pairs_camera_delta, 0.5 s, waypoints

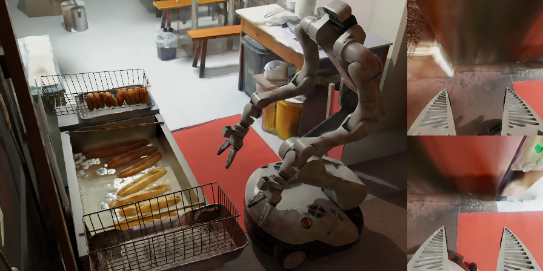R 108 138 2366, -45 81 37, -33 -54 77, 118. L 243 376 1990, -49 80 34, -32 -53 79, 119. Base. Camera 1173, 0 -83 -56

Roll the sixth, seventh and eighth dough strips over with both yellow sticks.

R: position x=+0 y=+0 z=+0 | L: position x=+0 y=+0 z=+0 | base forward=+24 left=-8 turn_left=+0.2
